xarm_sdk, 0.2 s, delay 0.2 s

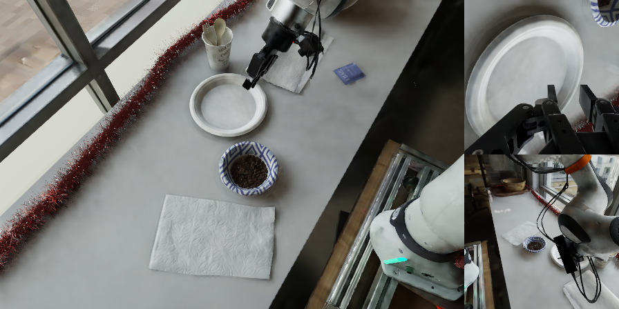R 501 -135 105, 19 61 -77, -3 79 61, 30. Camera 247 339 750, 25 -37 -89, -84 -54 -1
arm.set_servo_cartesian([501.3, -134.8, 104.5, 141.7, 9.5, 174.7])
arm.set_gripper_position(295)

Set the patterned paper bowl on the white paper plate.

arm.set_servo_cartesian([427.0, -96.6, 87.0, 130.5, 4.2, 173.1])
arm.set_gripper_position(292)
